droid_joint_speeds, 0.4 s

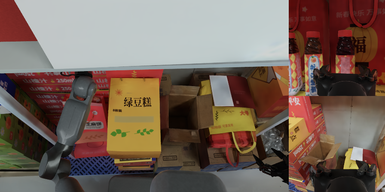R joints 43 -55 -65 123 56 -33 -52, 294 -456 41, 76 31 -57, 36 -93 -2, 89. L joints 19 -55 -7 -84 -42 24 -29, 787 369 136, 98 22 0, 22 -98 -1, 89. Camera 33 57 1077, 43 0 -90, 4 -100 2

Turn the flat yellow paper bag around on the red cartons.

[-0.35, 0.24, -0.12, 0.07, -0.34, 0.08, 0.43, 0.00, 0.00, 0.00, 0.00, 0.00, 0.00, 0.00, 0.00, 0.00]
